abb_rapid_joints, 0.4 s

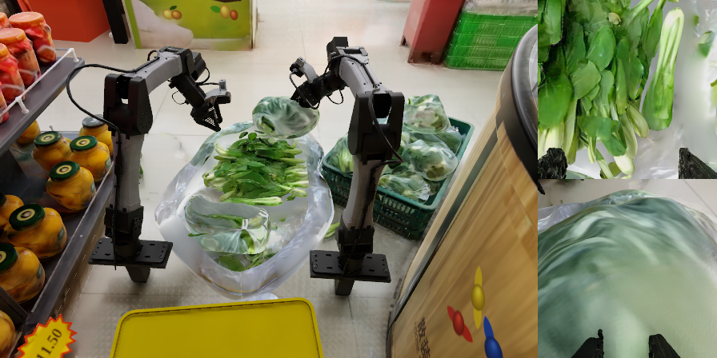R joints 8 98 100 -61 -42 -43, 384 -128 400, 28 71 -64, 90 -43 -8, 19. L joints -15 118 115 -78 32 68, 387 110 306, -2 -54 -84, -100 -6 6, 55. Camera -532 -103 917, 74 4 -67, 6 -100 1
T_ROB_R: MoveAbsJ [8.5,98.3,100.2,-61.1,-41.5,-42.5], vmax, fine, tool0;
T_ROB_R: g_MoveTo 19.1;
T_ROB_L: MoveAbsJ [-14.6,118.2,114.8,-78.4,31.9,68.3], vmax, fine, tool0;
T_ROB_L: g_MoveTo 55.5;

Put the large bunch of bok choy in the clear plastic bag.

T_ROB_R: MoveAbsJ [1.6,89.9,91.2,-48.0,-39.8,-33.8], vmax, fine, tool0;
T_ROB_R: g_MoveTo 5.9;
T_ROB_L: MoveAbsJ [-18.9,110.0,95.7,-61.5,12.6,55.9], vmax, fine, tool0;
T_ROB_L: g_MoveTo 58.7;
